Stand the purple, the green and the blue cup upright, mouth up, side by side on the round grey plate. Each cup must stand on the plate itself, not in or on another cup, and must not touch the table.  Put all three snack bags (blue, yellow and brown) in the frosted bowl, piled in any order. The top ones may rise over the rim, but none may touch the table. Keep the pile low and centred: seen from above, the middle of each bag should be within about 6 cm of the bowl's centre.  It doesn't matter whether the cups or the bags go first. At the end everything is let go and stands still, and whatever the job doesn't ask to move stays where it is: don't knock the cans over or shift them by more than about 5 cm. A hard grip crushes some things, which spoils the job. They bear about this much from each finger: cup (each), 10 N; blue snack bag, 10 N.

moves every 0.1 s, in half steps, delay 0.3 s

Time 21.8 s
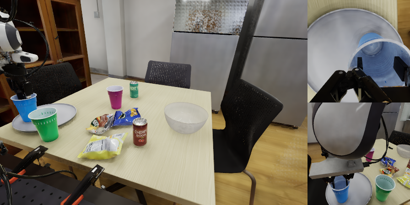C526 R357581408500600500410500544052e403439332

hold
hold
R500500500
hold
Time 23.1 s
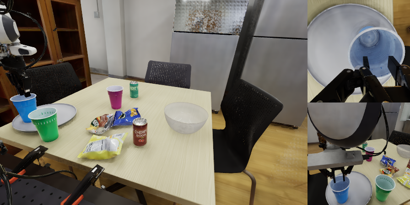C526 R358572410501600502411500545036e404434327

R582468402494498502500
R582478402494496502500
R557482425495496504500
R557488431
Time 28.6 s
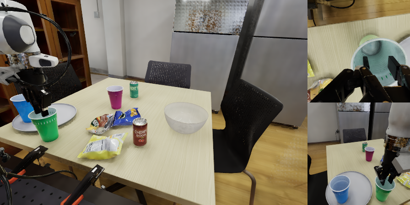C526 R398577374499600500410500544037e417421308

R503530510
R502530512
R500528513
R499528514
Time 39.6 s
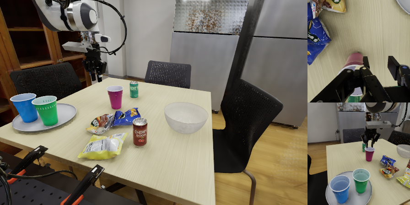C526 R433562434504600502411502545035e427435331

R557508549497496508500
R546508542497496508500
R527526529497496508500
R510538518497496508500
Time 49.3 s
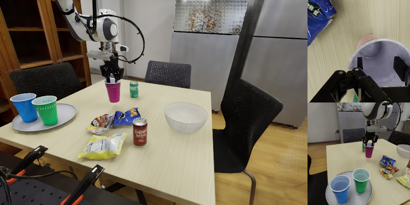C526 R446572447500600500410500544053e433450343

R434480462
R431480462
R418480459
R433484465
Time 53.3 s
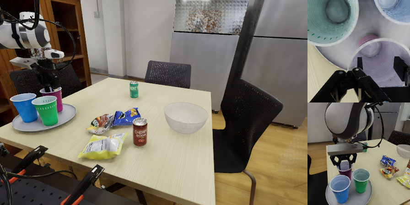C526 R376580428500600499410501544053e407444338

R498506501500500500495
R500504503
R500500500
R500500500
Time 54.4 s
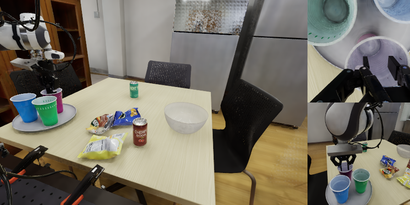C526 R375580429500600501410500544036e407444338

R577442437
R589480422493498501500
R593506418494496502500
R590514423497496503500
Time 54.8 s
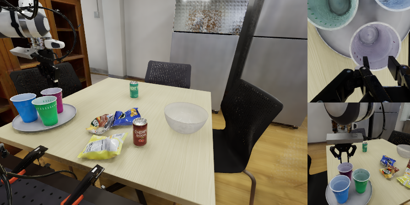C526 R379568430501600503411500545036e410439334

R585512427498496504500
R584508429498496504536
R584504429498496504536
R582502430500496503533
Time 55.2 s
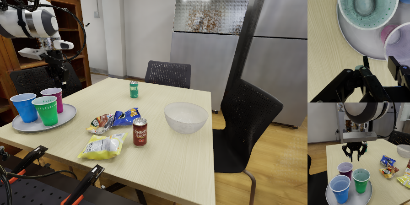C526 R393570423502600500411501546036e415434330

R583504431501496504524
R581504431501496504516
R581504431500496506508
R582504433
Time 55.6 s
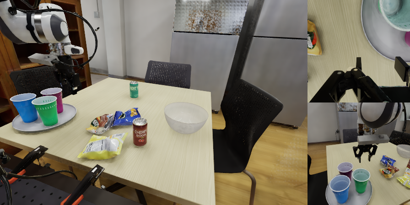C526 R406574416502600500411502546060e419432328

R580504434
R579504435
R579504435
R577504437
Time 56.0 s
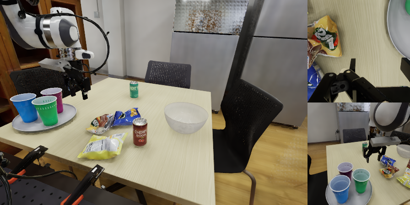C526 R419577409502600499411502545072e423431326

R570502440
R552496450
R537502458
R525504465
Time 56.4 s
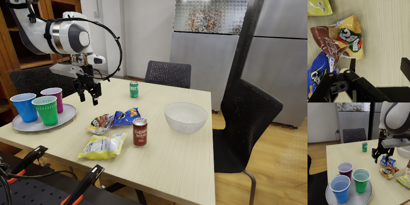C526 R432580403502600499411502545072e428430325

R521508469
R518510472
R516510476
R513512478
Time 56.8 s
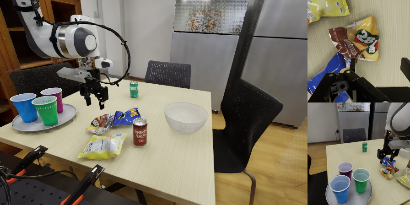C526 R439582398501600499411502545072e430430324

R513512481
R511512482
R511512482
R510508484
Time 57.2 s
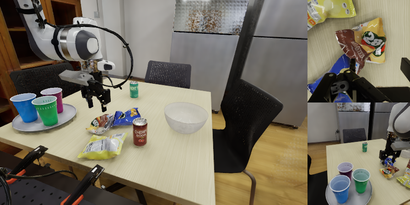C526 R442584396501600499411502545072e431430324

R507504486
R504500486
R501498489
R501498489
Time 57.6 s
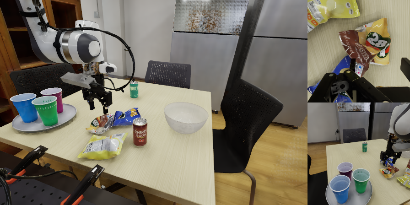C526 R443586395501600499411501545072e432431325

R501498489
R501498489
R501496492
R500494494
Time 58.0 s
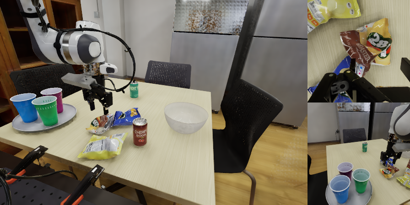C526 R444587395501600499411501545072e433431326

R497492497
R499492498
R497492500
R497494500
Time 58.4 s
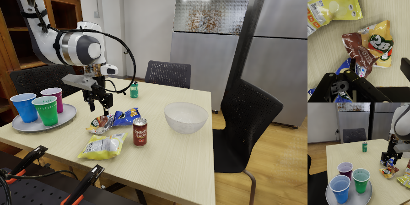C526 R444587394500600499410500544072e433431325

R497496500
hold
hold
hold
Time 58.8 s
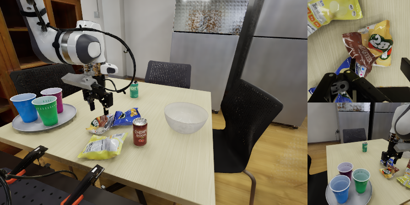C526 R444586394500600500410500544072e433431325

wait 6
R502526499
R503548497
R504574499
R505594503
R508590509
R510578515
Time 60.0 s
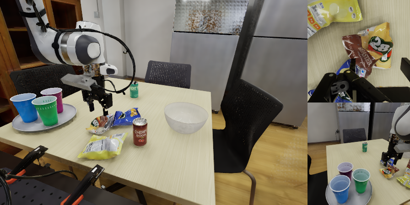C526 R444588393500600499410500544072e433432326

R511552519
R513532521
R514518520505500496460
R513512518505500496460
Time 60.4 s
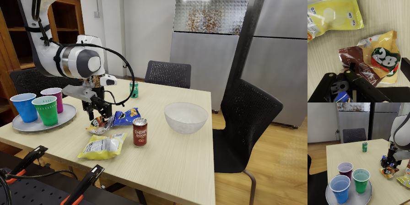C526 R443598391499600498410500544072e434437332

R513512515503500497460
R510512512503500497460
R506512508502500499460
R503512503500500497460
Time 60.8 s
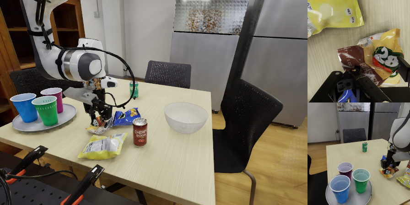C526 R443600392499600499410500544055e435439334

R503512500499500498460
R502510499499500498460
R500508497
R500508497
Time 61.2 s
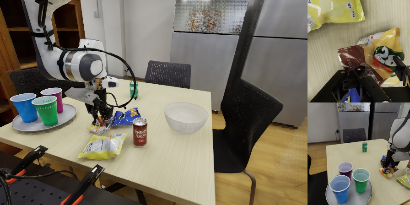C526 R444600394500600500410500544048e435440334

R499508496
R499508496
R499490496
R498470494
R498440494
R498410494
R497414490
R494428484
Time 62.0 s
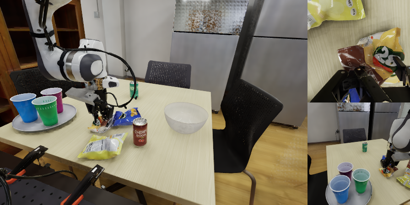C526 R445600395500600501410500544048e434439334

R492452478
R489470472
R489480472
R491480474
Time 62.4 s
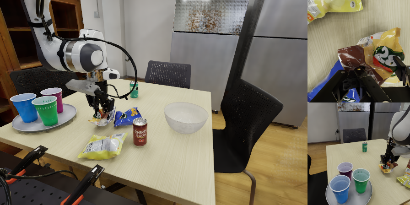C526 R446592397501600502410500544048e433435330

R493480480
R494480487
R495486494
R496494498
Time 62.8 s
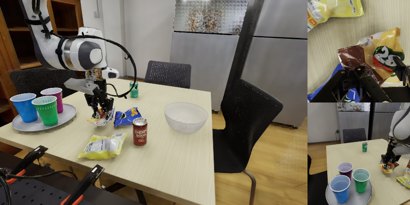C526 R445591395500600500410500544048e433434328

hold
R500506503
R500506503
R501506504
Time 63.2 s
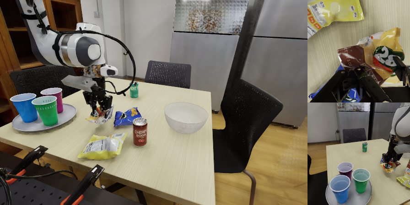C526 R444588393500600500410501544048e432432326

R501506504
R501506504
R501506504
R501506504
R504506505
R502504506
R504504507
R504502507
R504500505
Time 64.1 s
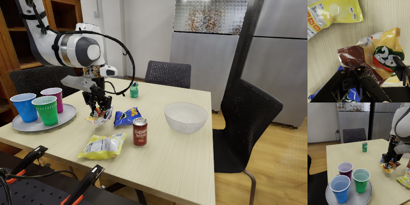C526 R444588393500600499410501544048e432432326

hold
hold
hold
hold
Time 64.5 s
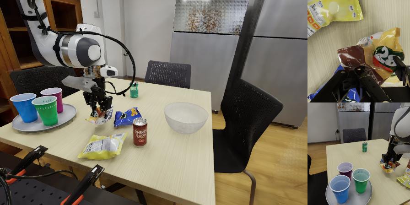C526 R444589394500600499410501544048e433432326

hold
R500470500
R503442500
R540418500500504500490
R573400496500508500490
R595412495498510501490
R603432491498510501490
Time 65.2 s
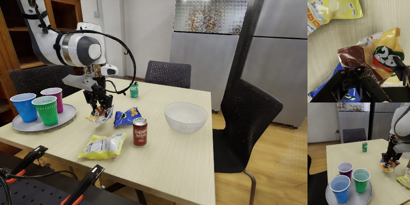C526 R445587395500600500411500545048e433431325

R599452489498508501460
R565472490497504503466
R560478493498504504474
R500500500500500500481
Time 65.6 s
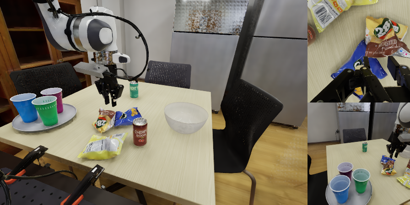C526 R459575396501600501414501550030e435427318

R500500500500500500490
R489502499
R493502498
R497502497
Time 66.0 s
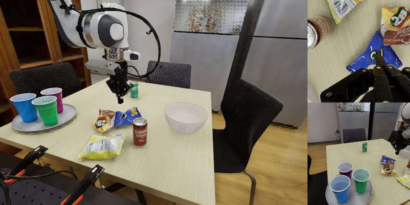C526 R467573395502600501415501553001e438427317

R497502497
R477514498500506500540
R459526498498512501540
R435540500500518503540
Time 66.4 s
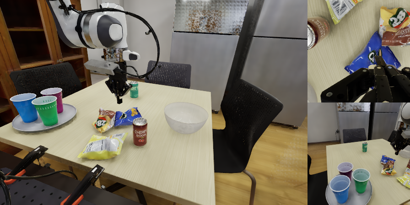C526 R467573396502600501415501552000e437427317

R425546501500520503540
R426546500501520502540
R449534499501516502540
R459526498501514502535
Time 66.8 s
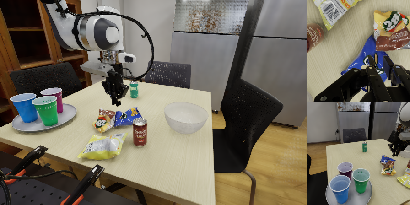C526 R461576396502600500417502556024e436428319

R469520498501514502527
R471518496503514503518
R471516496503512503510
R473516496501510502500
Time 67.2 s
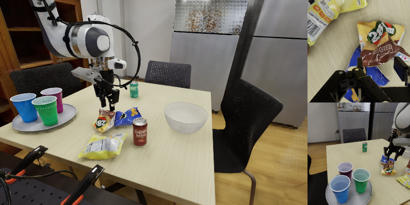C526 R453582396501600499421502562057e434430323

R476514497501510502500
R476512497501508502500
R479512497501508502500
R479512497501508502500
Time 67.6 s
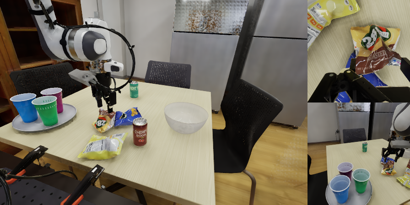C526 R449584397501600499424501565072e433431325

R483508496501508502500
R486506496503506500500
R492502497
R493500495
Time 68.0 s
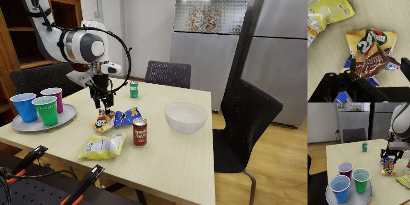C526 R447586397500600499426501567072e432432326

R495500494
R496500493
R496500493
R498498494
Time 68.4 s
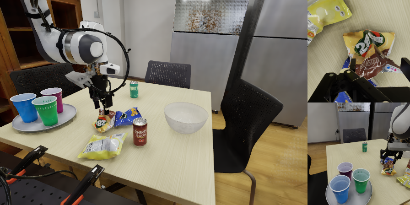C526 R446587397500600500426500568072e432432327

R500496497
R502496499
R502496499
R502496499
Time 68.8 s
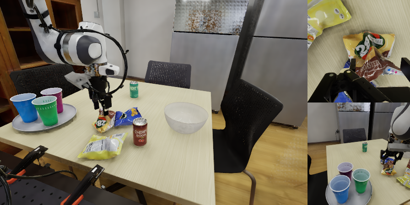C526 R445587396500600500428500569072e431432327

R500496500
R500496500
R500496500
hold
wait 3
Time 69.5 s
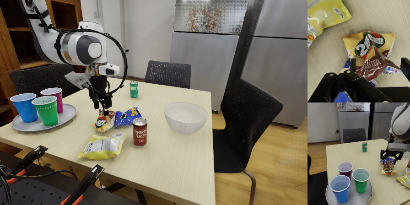C526 R446587396500600500428500569072e431432327

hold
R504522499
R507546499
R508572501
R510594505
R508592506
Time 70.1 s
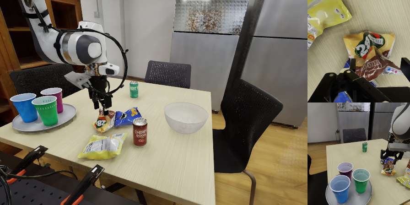C526 R446587396500600500427500569072e431432327

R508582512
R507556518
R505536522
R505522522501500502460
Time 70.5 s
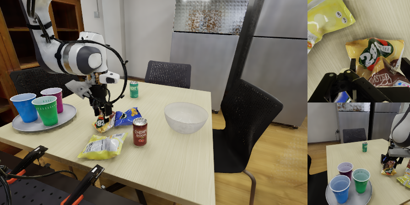C526 R446596394500600500427500569072e432436332

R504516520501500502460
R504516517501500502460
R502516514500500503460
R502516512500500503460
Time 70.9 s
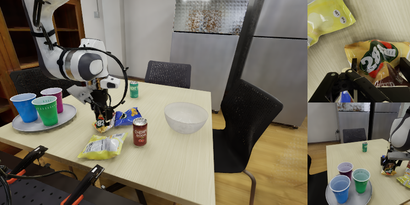C526 R446600394501600500427501568064e433440335

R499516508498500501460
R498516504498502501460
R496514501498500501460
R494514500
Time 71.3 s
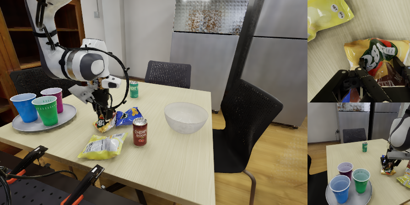C526 R447600396500600501427500568047e433440335

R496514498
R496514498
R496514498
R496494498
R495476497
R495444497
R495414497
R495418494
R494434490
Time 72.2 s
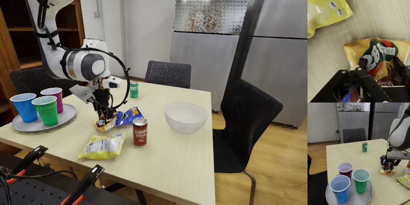C526 R447600397500600501427500569047e434440335

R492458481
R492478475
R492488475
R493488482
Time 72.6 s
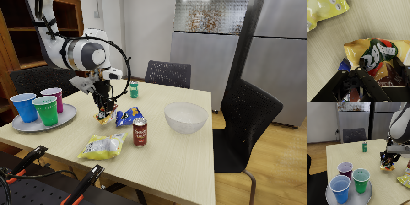C526 R448591399500600502427499569047e433436331

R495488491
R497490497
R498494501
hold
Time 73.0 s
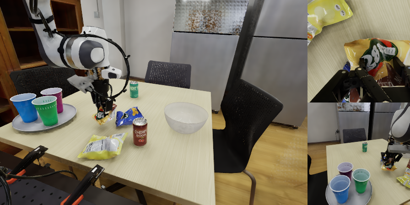C526 R447590396500600500427500569047e433434329

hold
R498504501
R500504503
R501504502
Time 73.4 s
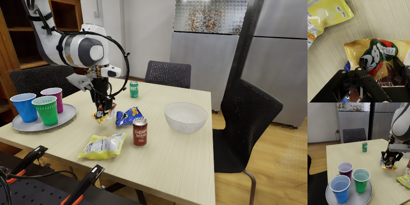C526 R447589396499600500427500568047e432433328

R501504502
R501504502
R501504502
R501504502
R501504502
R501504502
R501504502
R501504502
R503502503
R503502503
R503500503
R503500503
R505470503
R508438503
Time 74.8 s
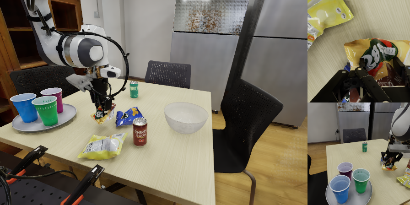C526 R446589396499600500427500568047e432433328

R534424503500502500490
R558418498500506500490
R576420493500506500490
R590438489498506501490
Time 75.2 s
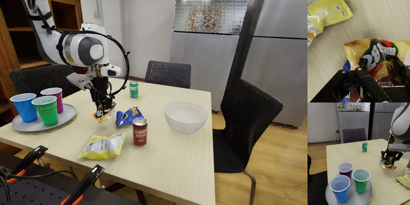C526 R447587397500600500427500569047e432432327

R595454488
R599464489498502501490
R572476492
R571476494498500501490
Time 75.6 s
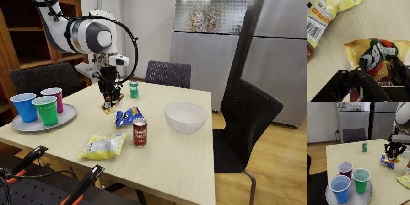C526 R458577397501600501431500572047e434428321

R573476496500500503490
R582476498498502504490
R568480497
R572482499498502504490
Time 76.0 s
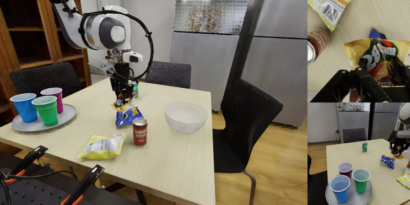C526 R470574397501600500433501574047e437428319

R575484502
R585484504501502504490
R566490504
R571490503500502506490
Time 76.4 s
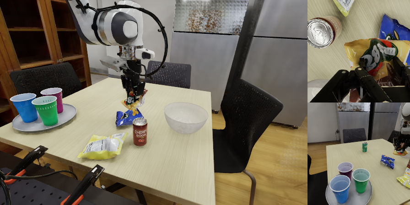C526 R482571396502600500435501576047e440428318

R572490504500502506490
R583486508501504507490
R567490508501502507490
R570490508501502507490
